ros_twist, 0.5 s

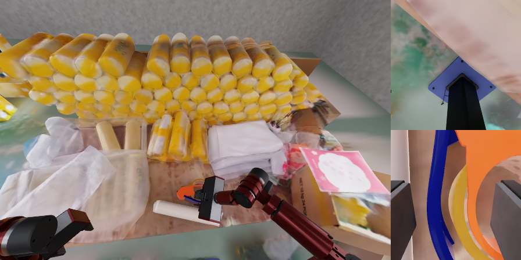R 489 -3 73, 19 37 -91, 96 -27 9, 43. L 378 432 121, 0 -1 -100, 68 -73 1, 78. Camera 361 65 740, 61 -9 -79, -6 -100 6

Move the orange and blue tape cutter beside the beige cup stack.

right_twist: {linear: {x: -0.013, y: -0.015, z: 0.050}, angular: {x: 0.01, y: 0.00, z: 0.00}}
right_gripper: {position: 0.078}
left_twist: {linear: {x: 0.000, y: 0.000, z: 0.000}, angular: {x: 0.00, y: 0.00, z: 0.00}}
left_gripper: {position: 0.078}
